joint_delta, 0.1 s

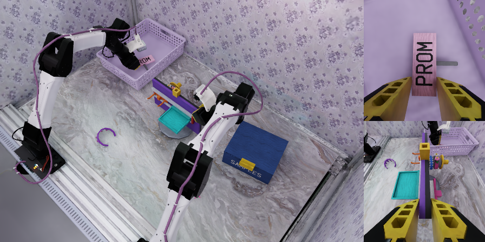R joints 11 129 122 -71 -51 -74, 443 -89 176, -1 78 -62, 100 0 -1, 18. L joints 10 135 108 -38 15 27, 548 374 28, 44 -17 -88, -33 -94 1, 41. Camera -68 -481 1057, 42 38 -82, 67 -74 -1

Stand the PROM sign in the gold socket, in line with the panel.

R500500500500500500499 L501479512483504503494
